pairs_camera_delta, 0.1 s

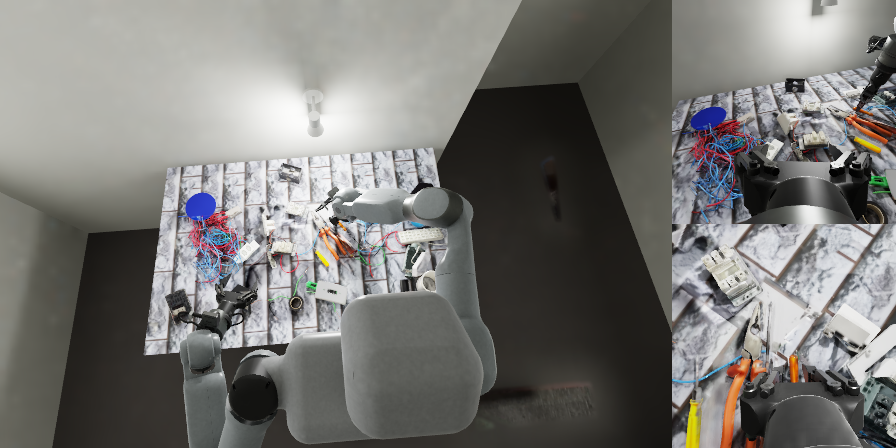R 5 -13 1422, -12 19 97, 75 -62 21, 28. L -298 173 1145, 16 -55 82, 98 19 -7, 89. Camera 1354, -1 -33 -94

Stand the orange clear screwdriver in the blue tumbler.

R: position x=-2 y=+1 z=+9 rotation rx=+0.2 ry=-0.2 rz=-0.1 grip=-3
